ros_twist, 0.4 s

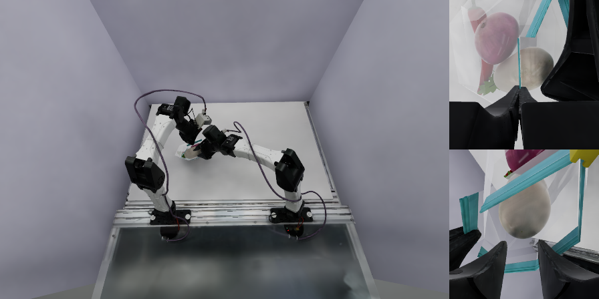R 286 158 176, 38 58 -72, -52 -51 -68, 34. L 324 182 207, 12 -36 -93, -84 -53 10, 1. Camera -152 13 951, 50 1 -87, -1 -100 -2

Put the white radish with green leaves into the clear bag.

right_twist: {linear: {x: 0.003, y: -0.007, z: -0.016}, angular: {x: -0.19, y: -0.11, z: 0.01}}
right_gripper: {position: 0.040}
left_twist: {linear: {x: -0.005, y: 0.002, z: -0.016}, angular: {x: -0.19, y: -0.12, z: 0.01}}
left_gripper: {position: 0.000}
